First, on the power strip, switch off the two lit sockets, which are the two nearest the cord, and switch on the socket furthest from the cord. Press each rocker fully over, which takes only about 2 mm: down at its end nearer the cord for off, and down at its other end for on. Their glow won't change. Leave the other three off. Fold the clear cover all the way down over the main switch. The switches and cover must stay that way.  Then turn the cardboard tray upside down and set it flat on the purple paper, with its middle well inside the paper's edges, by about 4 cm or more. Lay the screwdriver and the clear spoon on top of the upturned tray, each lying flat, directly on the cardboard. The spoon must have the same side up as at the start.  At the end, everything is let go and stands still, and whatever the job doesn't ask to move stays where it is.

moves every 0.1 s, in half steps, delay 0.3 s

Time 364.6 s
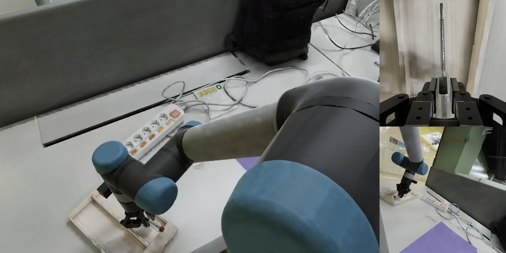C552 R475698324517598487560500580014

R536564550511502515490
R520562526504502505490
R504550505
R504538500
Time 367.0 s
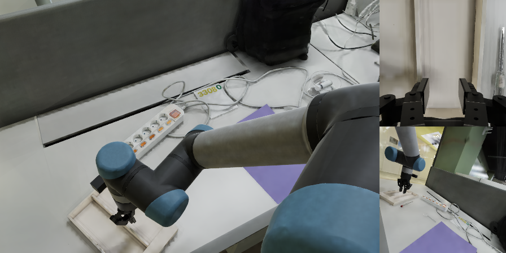C552 R465691323500600500563500578032

R429500443
R449502456
R478500479
R489502489
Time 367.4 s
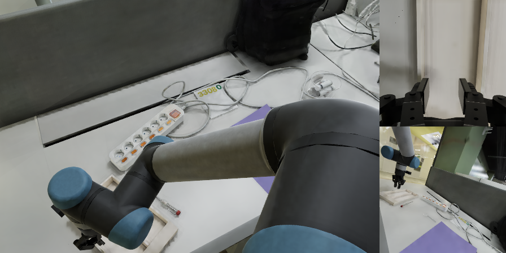C552 R447691309500600500563500578032

hold
hold
hold
hold
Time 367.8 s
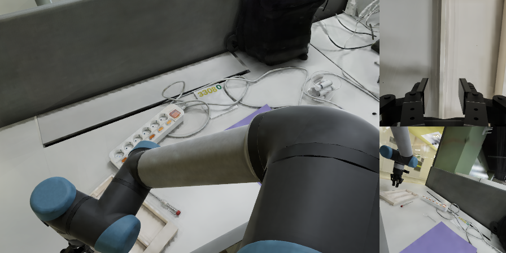C552 R442691306500600500563500578032

R503522497
R505544496
R505566496
R503570497
R503560497
R503544497
R501522497
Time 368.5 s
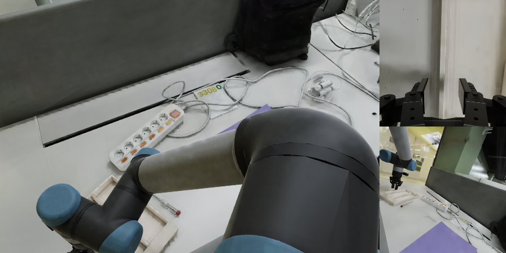C552 R442699305500600500563500578032

R501510497
hold
hold
R502502499500500500468
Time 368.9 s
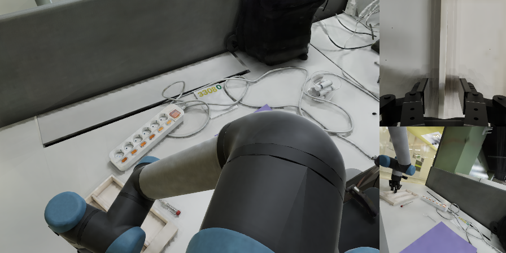C552 R443706305500600500563500578032

R500502500500500500468
R500500500500500500469
R500498500500500500484
R500498500500500500494
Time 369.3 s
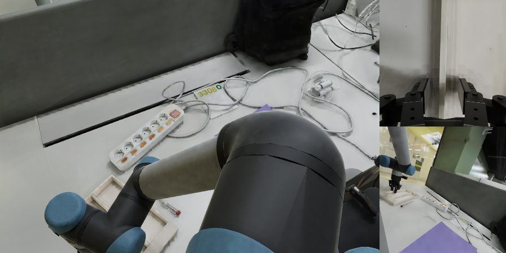C552 R443706305500600500563500578024

R500496500500500500494
R500476500500500500494
R500456500
R504412498492500508494
R508382499485502515494
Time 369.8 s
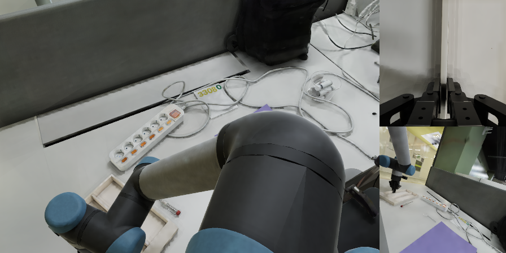C552 R443706305500600500563500578006

R539368510470506527494
R566378523462508533494
R594400543457510537494
R601412556459508537494
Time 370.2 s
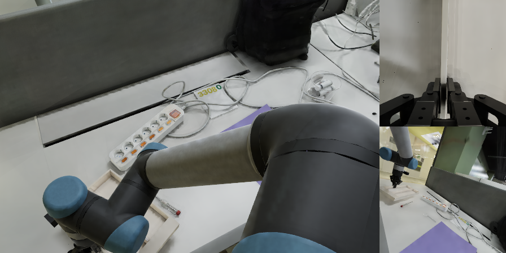C552 R444690304495600493563509577006

R612428566463508535494
R613432570464508534494
R617444573466508533494
R618450575468508533494
